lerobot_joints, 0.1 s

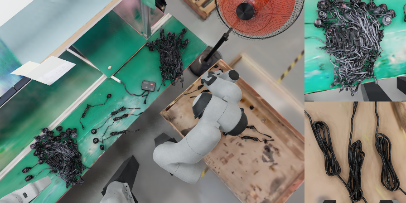R joints -66 44 -6 -111 11 154 -113, 179 -809 128, 1 0 -100, 98 -21 1, 39. L joints 11 -37 18 -155 10 120 65, 307 397 453, 4 -3 -100, 0 -100 3, 78. Camera 226 -239 1246, 13 -10 -99, -59 -81 0
{"right_j1.pos": -66.3, "right_j2.pos": 43.7, "right_j3.pos": -5.8, "right_j4.pos": -111.0, "right_j5.pos": 10.7, "right_j6.pos": 154.3, "right_j7.pos": -113.1, "right_grip.pos": 50, "left_j1.pos": 10.8, "left_j2.pos": -36.9, "left_j3.pos": 18.3, "left_j4.pos": -155.0, "left_j5.pos": 10.0, "left_j6.pos": 120.3, "left_j7.pos": 65.2, "left_grip.pos": 100}

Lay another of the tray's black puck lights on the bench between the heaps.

{"right_j1.pos": -65.3, "right_j2.pos": 45.3, "right_j3.pos": -4.8, "right_j4.pos": -115.4, "right_j5.pos": 10.5, "right_j6.pos": 160.6, "right_j7.pos": -113.6, "right_grip.pos": 48, "left_j1.pos": 10.8, "left_j2.pos": -36.9, "left_j3.pos": 18.3, "left_j4.pos": -155.0, "left_j5.pos": 10.0, "left_j6.pos": 120.3, "left_j7.pos": 65.2, "left_grip.pos": 100}
